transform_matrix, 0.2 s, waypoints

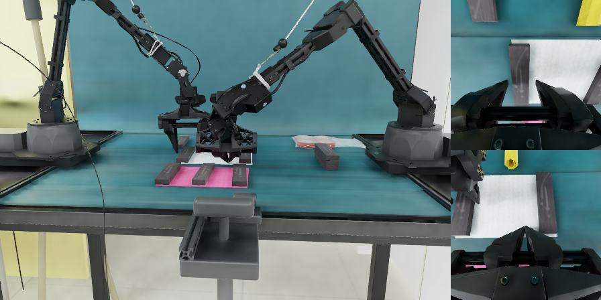R 5 -2 15, 72 1 -69, 1 -100 0, 0. L 70 120 23, 1 -2 -100, 2 -100 2, 51. Camera -936 -62 265, 97 7 -23, 7 -100 0
right matrix: 0.692 0.008 0.722 0.005 0.005 -1.000 0.006 -0.002 0.722 -0.001 -0.692 0.015; gripper: 0.000
left matrix: 1.000 0.019 0.012 0.070 0.020 -1.000 -0.023 0.120 0.012 0.024 -1.000 0.023; gripper: 0.051

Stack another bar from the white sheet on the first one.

right matrix: 0.700 0.007 0.715 0.005 0.011 -1.000 -0.002 -0.005 0.714 0.009 -0.700 0.007
left matrix: 1.000 0.011 0.011 0.068 0.011 -1.000 -0.005 0.121 0.011 0.005 -1.000 0.018; gripper: 0.040
